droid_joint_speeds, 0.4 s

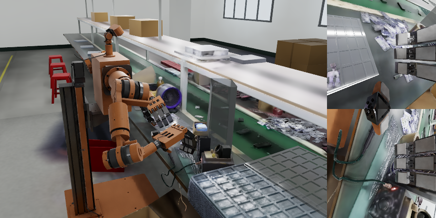R joints 77 -40 -141 -115 -109 57 124, 278 -317 78, 16 10 -98, -80 59 -7, 49, tips -133 -50 134, -147 -106 132, -126 -135 130, -103 -161 117. L joints -112 -57 -41 92 -128 -55 -59, 328 92 63, 32 12 -94, 63 -77 11, 48, tips -132 60 129, -141 113 127, -118 141 127, -93 166 116. Camera -330 -1656 860, 35 87 -34, 93 -37 0

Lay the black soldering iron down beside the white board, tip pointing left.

[0.06, 0.05, 0.38, -0.24, 0.36, -1.16, -0.50, 0.58, 0.000, 0.000, 0.000, 0.000, 0.000, 0.000, 0.000, 0.000, 0.000, 0.000, -0.001, 0.003, 0.17, 0.29, -0.14, 0.26, -0.14, 0.12, 0.00, 0.61, 0.000, 0.000, 0.000, 0.000, 0.000, 0.000, 0.000, 0.000, 0.000, 0.000, 0.000, 0.000]
